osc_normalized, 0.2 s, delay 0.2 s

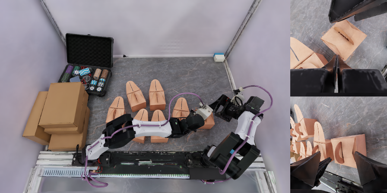R 241 -349 135, 66 40 -64, -14 -77 -62, 83. L 201 -267 105, 59 -64 -49, -74 -67 -2, 0. Camera -139 -8 952, 50 3 -87, 2 -100 -2

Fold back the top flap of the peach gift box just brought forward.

[-0.001, 0.000, 0.003, -0.011, -0.004, -0.006, -1.00, -0.006, -0.002, 0.002, -0.002, 0.000, -0.006, 1.00]
